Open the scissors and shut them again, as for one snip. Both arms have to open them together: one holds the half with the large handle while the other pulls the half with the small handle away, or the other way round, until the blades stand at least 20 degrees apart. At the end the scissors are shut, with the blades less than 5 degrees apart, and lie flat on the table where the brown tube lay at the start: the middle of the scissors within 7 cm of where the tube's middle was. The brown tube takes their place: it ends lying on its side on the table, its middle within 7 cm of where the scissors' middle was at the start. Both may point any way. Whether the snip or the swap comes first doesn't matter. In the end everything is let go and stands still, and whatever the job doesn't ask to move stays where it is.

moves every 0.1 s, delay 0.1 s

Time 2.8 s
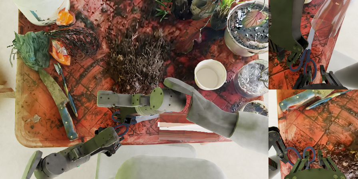C579 R485766285444583502504500600020e596710254 L490766268567565537548500412020e418698173

hold
R502508501 L503508502
R504517501 L505517504
R505524500 L504523503500501500500
R504526499 L503524502
R502519498 L501519501
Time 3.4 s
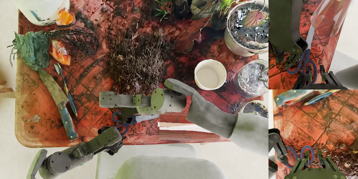C579 R486774286444583503504499600020e596711253 L491774269567564536547500412020e419701175

R501512498 L500512500
R499505498 L499506500
R500502498 L499502500
hold
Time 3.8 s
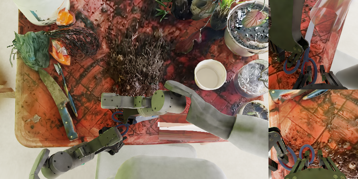C579 R486777286445583503504499600020e596712252 L491777269567565536547500412020e419703176

hold
hold
R499500499499500500479 L500501500500500500479
R499500499500500500479 L500501500500500500479
R499500500500500500491 L500500500500500500491
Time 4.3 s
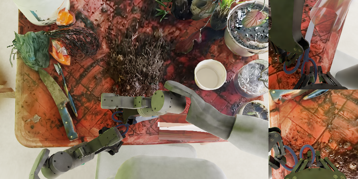C579 R486777286445583502504500600007e595712252 L491777269567565536547500412006e419703176

R500500500500500500494 L500500500500500500494
R500500500500500500494 L500500500500500500494
R500500500500500500494 L500500500500500500494
R496499501 L496499502
R492498503 L492499504
R483497504 L483498505
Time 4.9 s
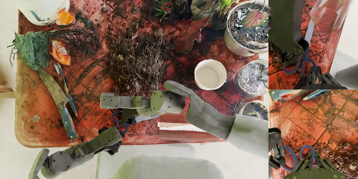C579 R485777286445583503504500600007e593712253 L490777269567565536547500412006e418702176

R476496504 L475497505
R471495503 L470495504
R469494501 L469494502
R474492501500502501494 L473492501
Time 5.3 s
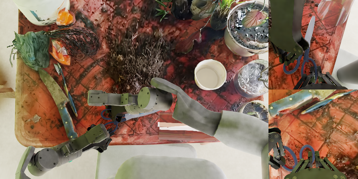C579 R474775288445583503504500600007e585714255 L479775271568564536547499412006e416699176

R479490502500503501494 L478491501
R488492505499508500494 L486492501
R494493509499513500494 L491493501
R500496510499516501494 L495496500
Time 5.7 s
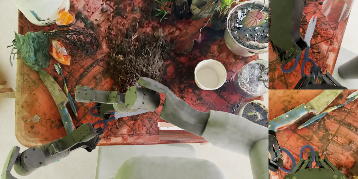C579 R469772291446583509516499599007e579717253 L474772272567564536548500412006e414696175

R504498510500518501494 L497498500
R506500509499518500494
R505500508499517500494e492514476
R504500506499512501494e495509484
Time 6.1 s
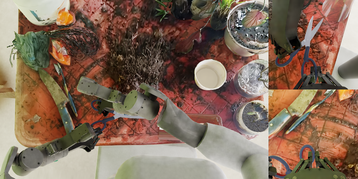C579 R471772296450583523541499591007e575723244 L473771271568564536547500412006e414696175

R503500503500508501494
R502500501500504500494
hold
hold
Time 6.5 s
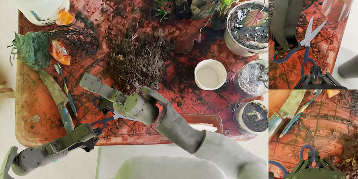C579 R472772297451583527547499588007e574725241 L473771271567564536547500412006e413696175

hold
R498501496499495500494
R496501492499490500494
R494501489500483500494
R493501486500478500494
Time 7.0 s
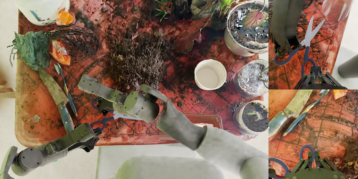C579 R470772294447583519534500594007e576721247 L473771271567565536547500412006e413696175

R495500486500478499494
R497500486501479499494
R498501490501485500494e505477526
R500501494500490500494e503482519
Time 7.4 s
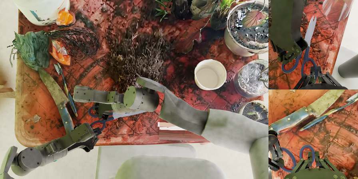C579 R467771288444583504507500600007e580713258 L473771271567565536547500412006e413696175

R501501497500494499494
hold
hold
hold
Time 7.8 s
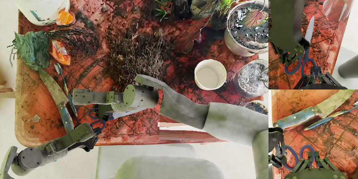C579 R467771287444583501502500600007e580709262 L473771272567564536547500412006e413696175

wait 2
L501500499500500500515
L501500499500500500515
L501500499499500499511
hold
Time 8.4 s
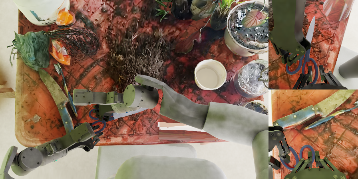C579 R468772287445583501502500600007e580709262 L473771272567564536547500412019e413696175

hold
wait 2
L500498499500501500500
L500495500
L500488500501502499500
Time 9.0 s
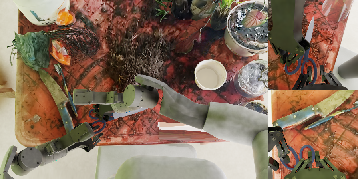C579 R468772287444583501502500600007e580709262 L473770272568564536547500412019e413695175

L500483499501503498500
R500498501 L502485492502506497500
R500497502 L504489485502509496500
R503483509 L506495479502510497500
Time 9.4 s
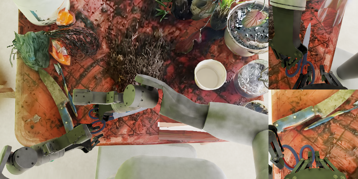C579 R467771288444583501502500600007e581708263 L474764268574560531539499408019e411693175

R505471516500501500494 L506499477502510497500
R507459524 L515502481500511497500
R510455525500501500494e509473520 L523503488500510498500
R526460521501502500494e525474513 L530502497501509499500
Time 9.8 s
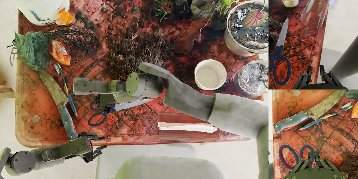C579 R471756295444583500503501600007e585702266 L480765261580557521525500403019e409693177

R542469516502503500494 L533502503500508499500
R554485504 L534501506501508499500
R558495496500503500494 L534501506501508499500
R560500492500503499494 L533502506500508499500
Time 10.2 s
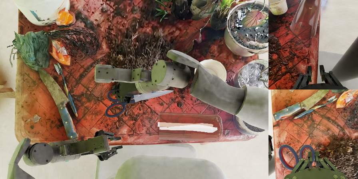C579 R491748297444583504507499600007e601695264 L493766262582556512515499401019e409700184

R559500491499502500494 L532502506500508500500
R560500492499502500494 L532502506501507500500
R561501492500503499494 L532502505501507499500
R559500492500503500494 L527501504500506499500
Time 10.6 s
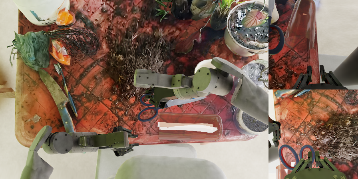C579 R515748293444583506510499600007e621688250 L506768263582557503504500400019e411710193

R557500492499503500494 L523501505500505499500
R545501494499503499494 L517501504500504499500
R533501495 L513501502
R516501496 L507500501
